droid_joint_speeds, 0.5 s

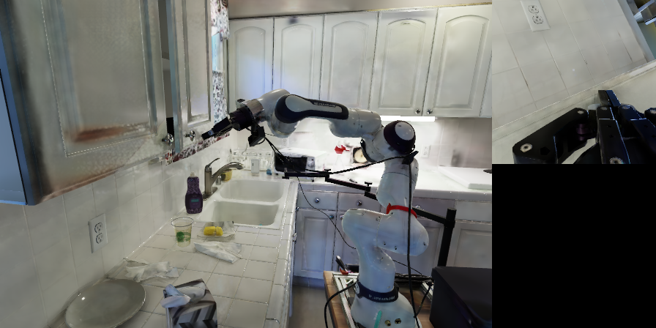R joints 54 -46 -50 -122 2 151 -13, 587 -52 699, 79 48 -38, -32 86 41, 0. Camera 374 864 826, 8 -97 -23, -100 -8 0

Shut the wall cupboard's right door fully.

[0.02, 0.04, -0.02, 0.02, 0.00, 0.03, 0.00, 1.00]
